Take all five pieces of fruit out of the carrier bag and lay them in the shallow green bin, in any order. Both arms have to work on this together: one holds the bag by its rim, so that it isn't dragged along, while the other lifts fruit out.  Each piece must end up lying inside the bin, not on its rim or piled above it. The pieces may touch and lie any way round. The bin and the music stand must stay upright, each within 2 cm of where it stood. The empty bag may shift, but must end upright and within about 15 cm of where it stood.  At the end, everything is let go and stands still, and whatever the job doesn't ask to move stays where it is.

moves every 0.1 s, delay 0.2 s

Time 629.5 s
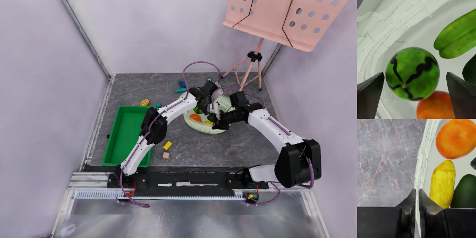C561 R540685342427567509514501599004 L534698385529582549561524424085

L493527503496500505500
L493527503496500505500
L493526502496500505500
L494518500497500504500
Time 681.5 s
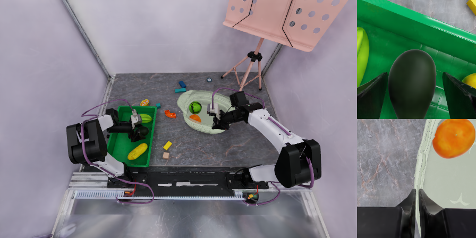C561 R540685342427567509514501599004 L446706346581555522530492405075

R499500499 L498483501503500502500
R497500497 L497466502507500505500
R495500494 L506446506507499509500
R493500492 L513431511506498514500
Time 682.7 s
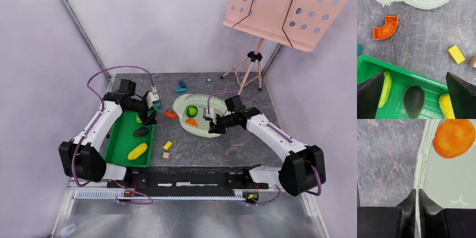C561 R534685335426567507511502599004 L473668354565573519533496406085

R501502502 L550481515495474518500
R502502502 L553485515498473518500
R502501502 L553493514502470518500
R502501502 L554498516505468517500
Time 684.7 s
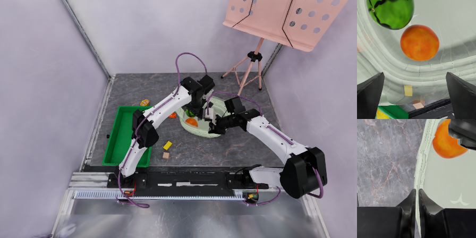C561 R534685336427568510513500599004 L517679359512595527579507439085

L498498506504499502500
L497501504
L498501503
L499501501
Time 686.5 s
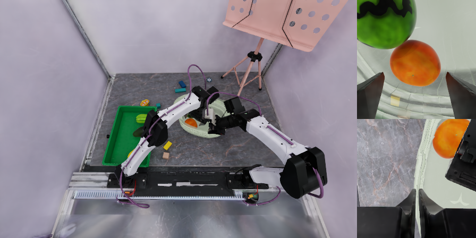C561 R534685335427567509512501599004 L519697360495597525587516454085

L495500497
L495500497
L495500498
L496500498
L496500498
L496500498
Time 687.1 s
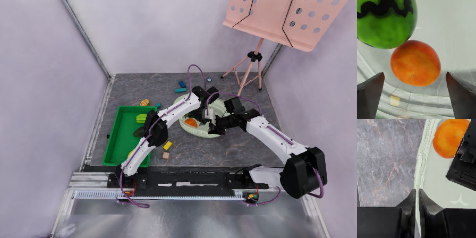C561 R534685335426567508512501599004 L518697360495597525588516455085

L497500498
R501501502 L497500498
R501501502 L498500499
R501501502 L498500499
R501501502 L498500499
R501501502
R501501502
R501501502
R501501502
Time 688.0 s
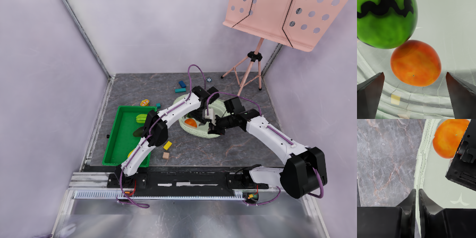C561 R534685335426567508512501599004 L518697359494597525587517455085

R501501502
hold
R499500499 L497501497498501501500
R497500497 L495502495496501502500
R495500496 L493503493495502503500
R494500494 L493504492493502504500
R496501495 L494505492493503504500
R498501496 L496505492492503503500
R499501496 L498504493494503501500
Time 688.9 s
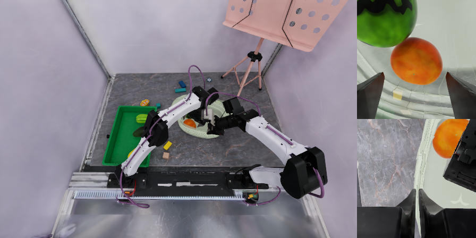C561 R532685334426567508511501599004 L516698357489597521586520454085

R499501496 L499503494495502500500
R500501497 L500502495496502499500
R500501497 L501502496496502499500
R501501498 L501502497497502499500
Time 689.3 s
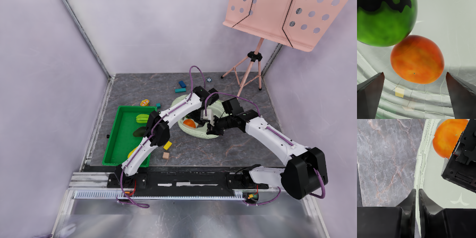C561 R532685334426567508512501599004 L515698356487597518586521452085

L501502498497502498500
L501502499497501499500
L501502499
L500502500
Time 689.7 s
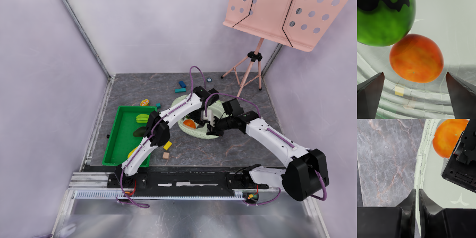C561 R532685333426567509512501599004 L515698356488598517585519451085

hold
hold
hold
L497507503499499501500
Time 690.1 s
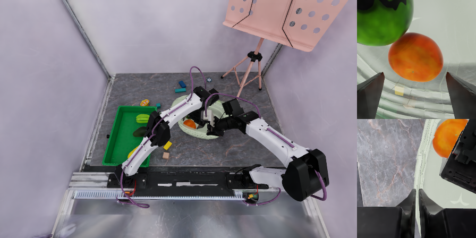C561 R532685333426567509512501599004 L515698355488598515584518450085

L495514504498498502500
L495514504499498502500
L494518504498498503500
L493519503498498504500
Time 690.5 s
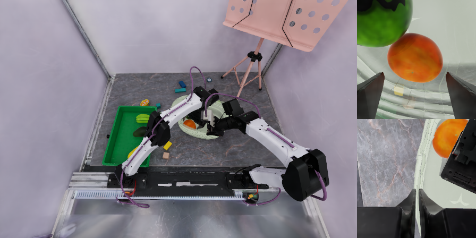C561 R532685333426567509512501599004 L515700355488598514585518450085

L492520502497499505500
L494518501498499504500
R499500498 L498514500499500503500
R497500497 L503510500
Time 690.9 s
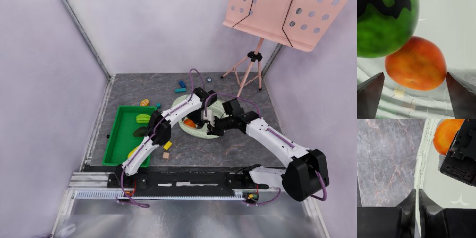C561 R533685334427568510514500599004 L513704356484598511585519451085

R497500497 L506508500
R497500497 L505510499501501501500
R497500497 L505512499
R497500497 L505512499
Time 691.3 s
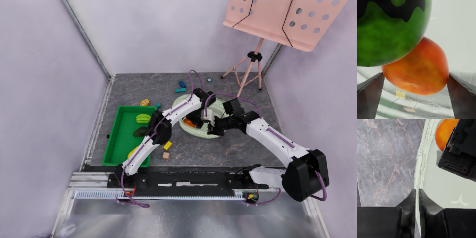C561 R533685334427568511514499599004 L511706356482598509585520451085

R498500498 L505509500
L505506500
L505505500
L506505500
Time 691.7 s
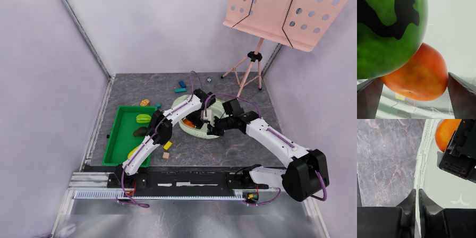C561 R532685334427568510513500599004 L511708355481598508585521451085

L506505500
L505505500
L504504501
L503502502
L503499502
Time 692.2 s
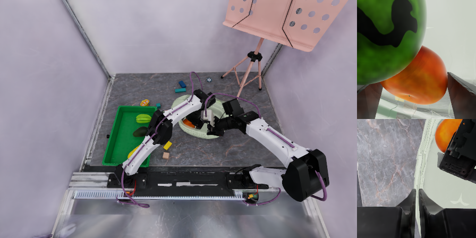C561 R532685333427567509513500599004 L511709356481598508585521451085

L502498501
L502498501
L503498501
L503498500
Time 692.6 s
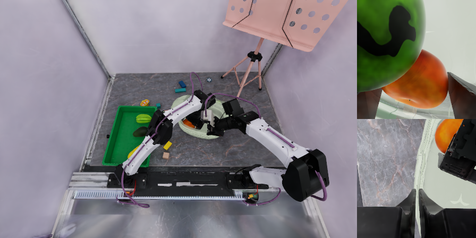C561 R532685333427567509513500599004 L511709356480598509584522451085

L502498500
L502498501
L502499501
L502499501
L501499501
L501499501
L502499501
L501499501
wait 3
L500499500499500500494
L500500500499500500494
L500500500499500500488
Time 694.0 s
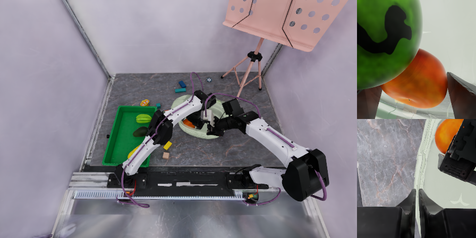C561 R532685333427567509513500599004 L512709356481598510584522451084

L498501497499500501488
L497502497498500501494
L497502497498500501488
L497502497498500501494
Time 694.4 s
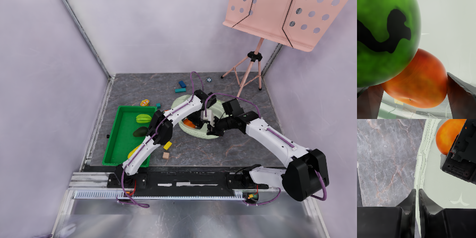C561 R532685333427567509513500599004 L513709357482598511585521451080

L497502497499500501494
L498502498499500501494
L498501498499500501504
hold
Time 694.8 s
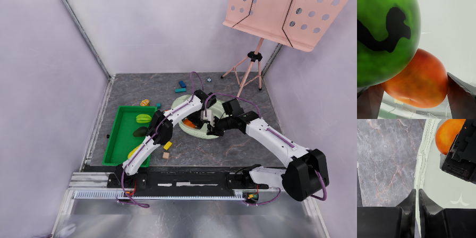C561 R532685333427567509513500599004 L512709356481598510584521451079

hold
L502491499501500498500
L504482499501500495500
L506466500503500492500
L508451500505500488500
L509434501508500484500
L509420503511500481500
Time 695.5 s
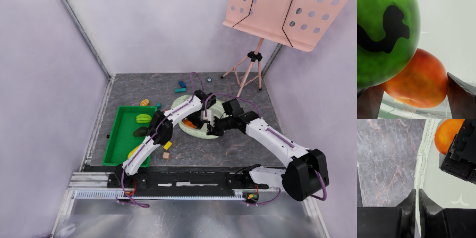C561 R532685333427567509513500599004 L513708355483598509585519451079

L506416505513499480500
R502502499 L502418506513499481500
R506507495496502496500 L493417508514499483500
R508508494495503496500 L484416511516498485500
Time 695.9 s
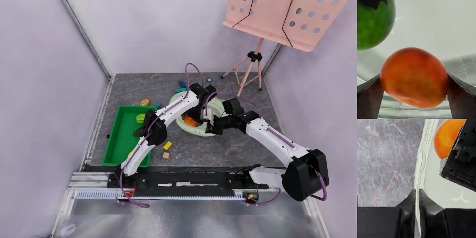C561 R530682335423563510510497599005 L515690355498599516587510452079

R509511492494503495500 L473411513519502488500
R510514491493503494500 L462404515523507491500
R512518489491504492500 L446412512521512496500
R515523487489505491500 L431422509520516500500
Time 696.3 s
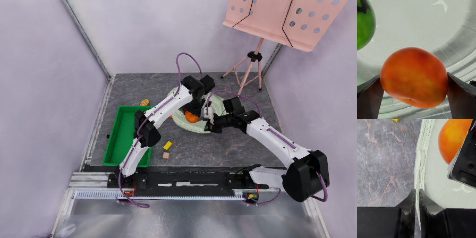C561 R527678337420559512508491599005 L516674356513596524587501451079

R520529484486507489500 L412443505515519505500
R525534483483508488500 L397457503511520510500
R529536484482511486500 L383471501508520514500
R528530491484512488504 L383486492503520517500
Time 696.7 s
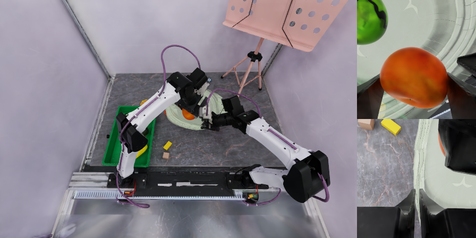C561 R524677335418557509502487599007 L507663354526593527576498435079

R519512505494512493500 L387510477497523523500
R513503511499510497500 L394528469492525526500
R500498504501502502500 L421529475495528519500
R492496498502497504500 L433525480500530514500
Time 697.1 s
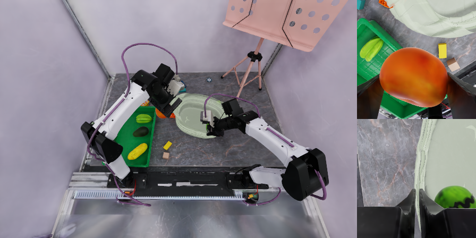C561 R534686334429570511515501599005 L472662350514597521567507426080

R491496497501496504500 L438522482505530511500
R491496497501496504500 L438521486509529510500
R491496498501496504500 L440523490513528510500
R492496498501496504500 L441526493515528510500
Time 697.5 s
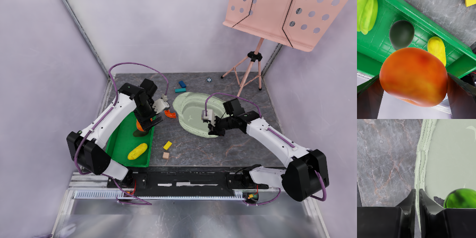C561 R534686334429570512517501599005 L450674338504599510547507412080

R492496498501496504500 L444532495516528509500
R493496498501497504504 L446535497516528508500
R494496499501497503500 L454537501514526506500
R496497500 L460539504511525505500
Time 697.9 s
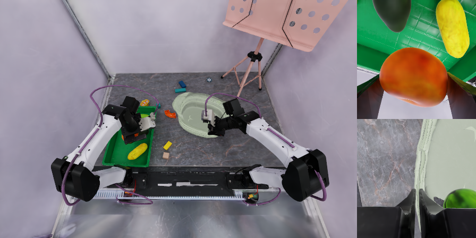C561 R533686334428569511515501599005 L431686328499599516527515405080

R498497501 L474535510507522503500
R499498502 L484532513505519501500
R501499502 L494523518504516500500
R501499503 L497519518503512499500
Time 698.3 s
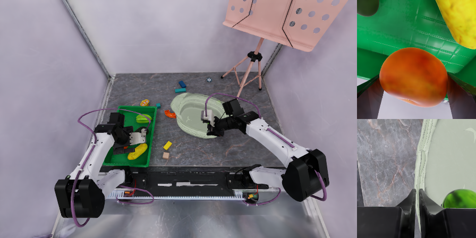C561 R532685333427567509514502599005 L420698323497599516515517403080

R501499503 L499514516503508499500
R501499503 L500512514503506499500
R501499503 L501508512503505499500
R501499502 L501506511502504499500
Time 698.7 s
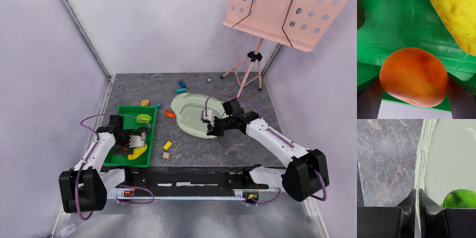C561 R532685333426567509514502599005 L418705324498599514505514401080

R501499502 L501504510502503499500
R501499502 L501503509503502498500
R501499502 L501502509503502498500
L501502508503502498500
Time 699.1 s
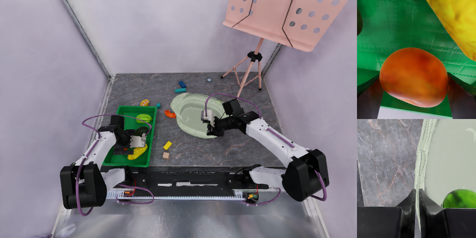C561 R532685333426567509513501599005 L418707325499599513504513401080

L502502507502502499514
L502502507502502499506
L502501507503502499506
L501500507503502499500
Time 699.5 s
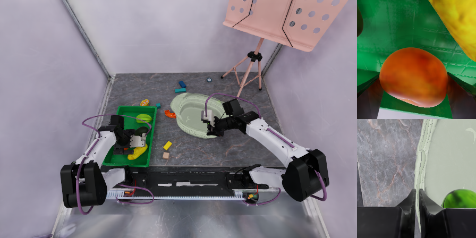C561 R532685333426567509513501599005 L418707325499599513504513401084

L502500507503502499500
L502500507503502499500
L502500506503502499500
L501500505
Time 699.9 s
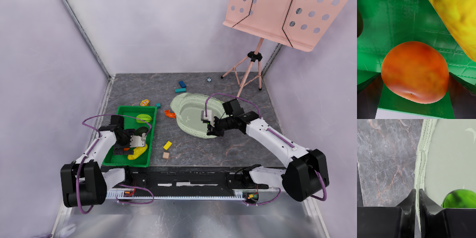C561 R532685333426567509513501599005 L418707326499599513504514401085

L501500503
hold
hold
hold
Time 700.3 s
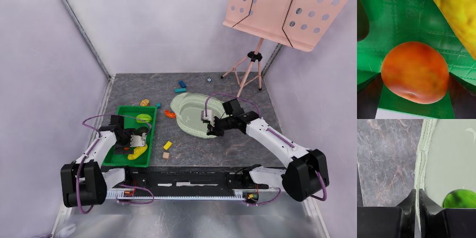C561 R532685333426567509513501599005 L418708327500599515502515401085

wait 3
L499487498504500499500
L498475497508500499500
R499500500499500499500 L508456500510501495500
R500500500499500498500 L519442503510503492500
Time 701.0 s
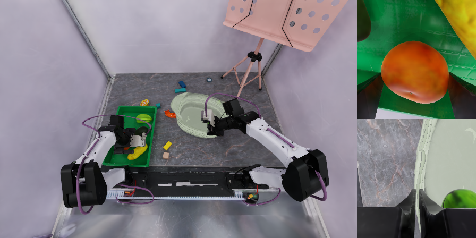C561 R532685333427567509513501599005 L418706327501598519503519402085

R500501500499500496500 L536439509505505486500
R500502499499500496500 L548442512501505482500
R500502498499500495500 L560452510494505479500
R501502499499501495500 L565459510490503477500
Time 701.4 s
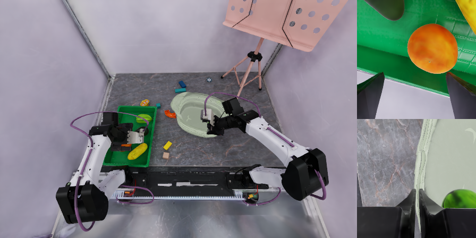C561 R532685334428569509513500599005 L424688331510595530499530405085

R502502499499501494500 L567464511487501476500
R502502499498501494500 L568465512487500475500
R502502499498501495500 L570466514486500475500
R502502499498501496500 L572466515486500474500
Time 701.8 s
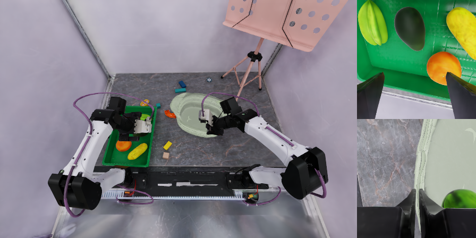C561 R532685334432572509513499599005 L443677338531593521498522403085

R502503498498501497500 L574467516486500474500
R501502498498501497500 L574468516486500473500
R500502499 L574468516486500474500
L575467518487500474500
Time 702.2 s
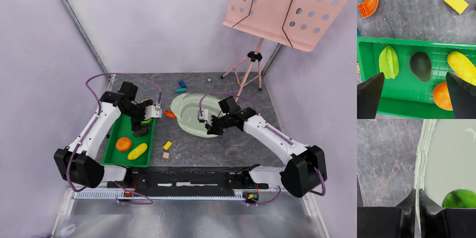C561 R533685334434575509513500599005 L460670344548587511499513401085

L577470520488500474500
L579472522489500474500
L580479523490500476500
L581484525491501478500
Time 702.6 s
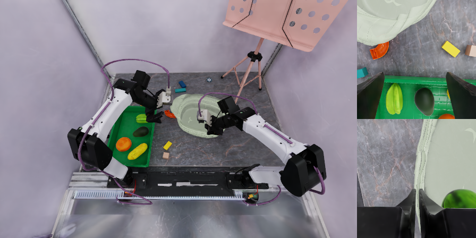C561 R533685334435576508513500599005 L483664352568574500499500400085

L581491523492500480500
L581496522492500482500
L581501518493499483500
L582503517494499484500
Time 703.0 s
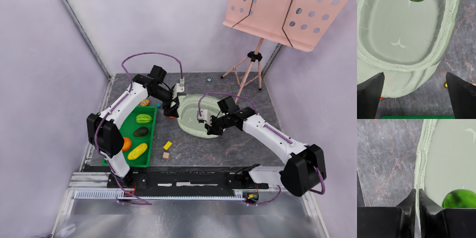C561 R533685334435576508513501599005 L504667359578563492498490400085

L581506513494499484500
L581506510495499484500
L577506506496498485500
L574505503497498485500
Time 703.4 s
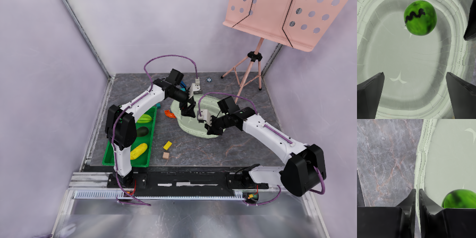C561 R533685334435576508513501599005 L523674362582555488497483401085

L567503501498498486500
L562502500499498488500
L550502499499498490500
L542501498499497492500
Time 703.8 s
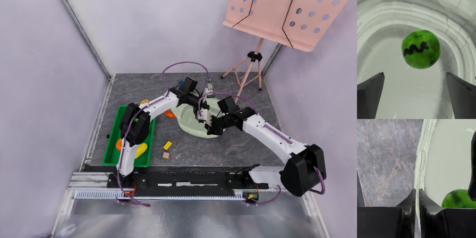C561 R533685334435576508513501599005 L543684360587547485497476403085

L530499498500497494500
L523499499500497496500
L516497501501497497500
L512498502501497498500
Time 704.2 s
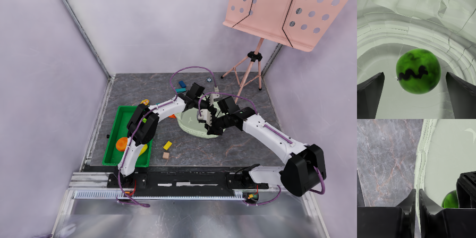C561 R533685334435576508513501599005 L551687358589543484496473404085

L510498502
L509498501
L508499501
L508499501
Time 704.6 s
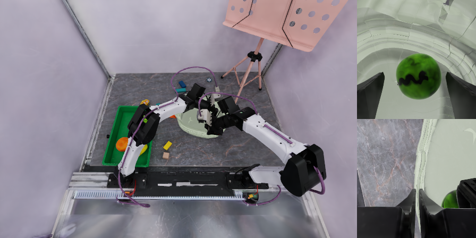C561 R533685334435576508513501599005 L552687359589542485497473404085

L507499500
L505500500
L503499501
L501498502
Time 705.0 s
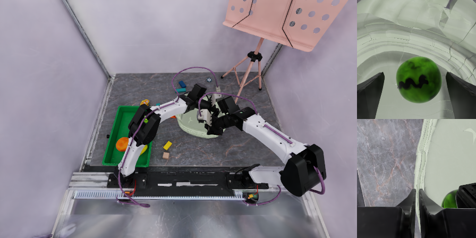C561 R533685334435576508513501599005 L554688358590542486498474404085

L500498502
L500498501
L500498501
L500498501
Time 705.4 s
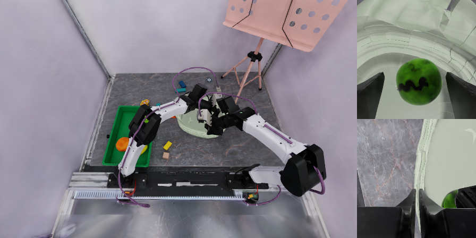C561 R533685334435576508513501599005 L554687358590542487498474403085

L500498501
hold
L500498501
L500498501
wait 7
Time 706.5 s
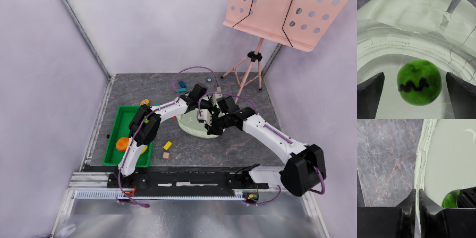C561 R533685334435576508513501599004 L554687359590542487498475403085

L499513495497503503500
L499523491496505505500
L499526489495506506500
L498528487495505506500
L498522485495505505500
L500518486497504504500
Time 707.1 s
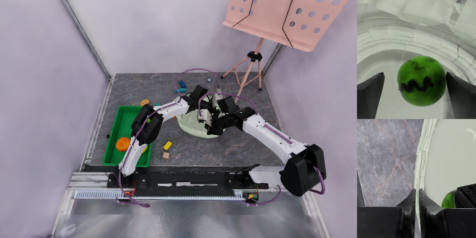C561 R533685334435576508513501599004 L554694358587546484498470405085

L500520487497503504500
L499520488497503504500
L498521490497502504500
L497520492497501504500
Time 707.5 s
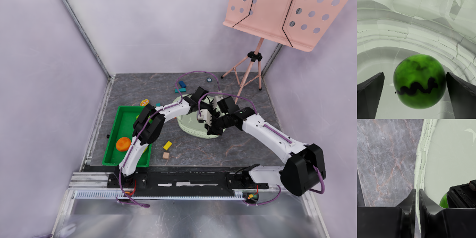C561 R533686334435576508513501599004 L555696355586547481497467406085

L497517493498501504500
L498516492498501504500
L498516491497501504500
L498514492498501504500
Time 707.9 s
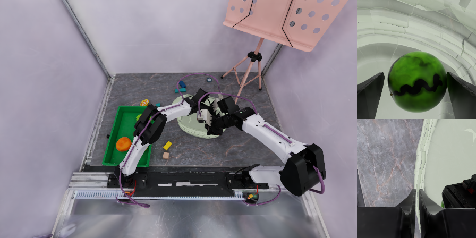C561 R533686334435576508513501599004 L555699355585548480497465406085

L499510493499501503500
L499506494
L500504495
L500504495
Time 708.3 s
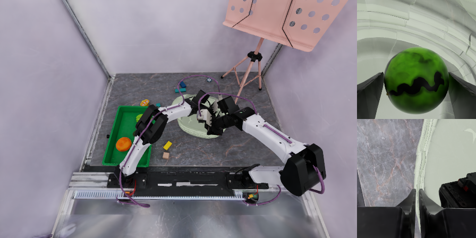C561 R533686334435576508513501599004 L554702354584550478498463407085

L500504495
L499504496
L499503497
L498503499
L498503500
